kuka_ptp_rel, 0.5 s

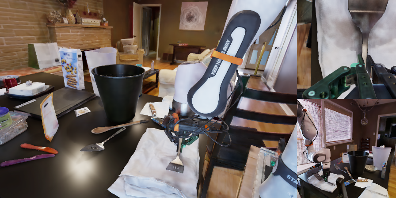R joints -7 4 7 -164 -3 166 74, 343 10 41, -4 1 -100, 94 34 -4, 11. Camera 157 500 479, 53 -74 -41, -80 -60 4

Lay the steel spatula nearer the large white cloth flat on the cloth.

PTP_REL {A1 0.25, A2 0.67, A3 -0.35, A4 0.14, A5 -0.35, A6 0.39, A7 0.05}
GRIP(0.1)
